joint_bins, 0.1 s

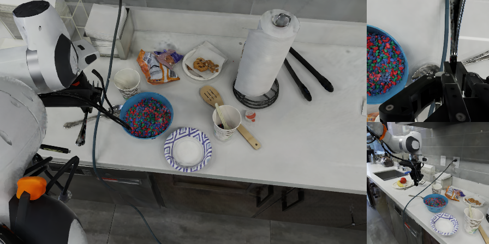R joints -12 14 22 -111 -6 121 13, 577 90 154, -8 -2 -100, 1 100 -2, 13. Camera 167 -207 873, 46 2 -89, 2 -100 -1

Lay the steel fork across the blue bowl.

126 126 126 127 130 126 127 1
